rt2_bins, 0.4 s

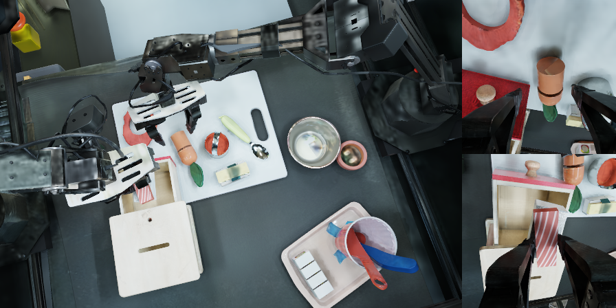R 30 -142 162, -4 21 -98, -13 97 21, 24. L -71 -64 62, 29 -6 -96, -20 97 -13, 55. Camera 156 -8 769, -21 7 -97, 26 96 1

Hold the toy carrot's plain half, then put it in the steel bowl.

0 128 128 128 128 128 128 183 131 128 119 128 127 127 21
